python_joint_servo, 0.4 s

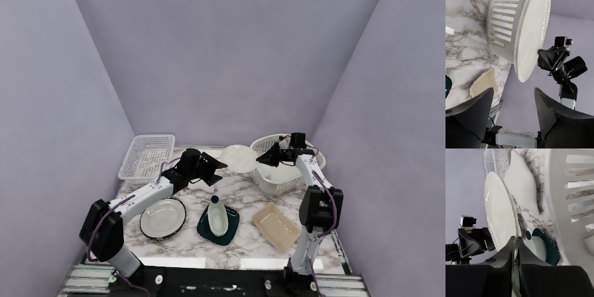R joints -5 112 99 -35 -53 35, 468 -199 240, 47 76 -45, -4 -49 -87, 4. L joints -34 92 73 -8 10 -86, 374 -14 257, 64 -62 -47, 33 -32 89, 64. Camera -127 -23 902, 71 1 -71, 3 -100 2
right.servo_j([-0.095, 1.956, 1.731, -0.609, -0.925, 0.616])
right.gripper.move(0.004)
left.servo_j([-0.589, 1.614, 1.269, -0.140, 0.175, -1.494])
left.gripper.move(0.064)

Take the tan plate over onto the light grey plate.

right.gripper.move(0.000)
left.servo_j([-0.613, 1.722, 1.341, -0.087, 0.143, -1.514])
